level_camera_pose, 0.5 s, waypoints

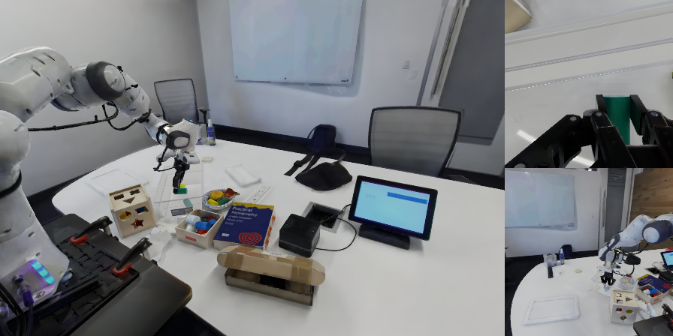R -394 618 1018, -33 94 -12, -2 13 99, 28. Camera 660, -2 45 89, 100 4 0
R401655504467594488498513599028

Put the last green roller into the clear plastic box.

R401655507467594491500510600004
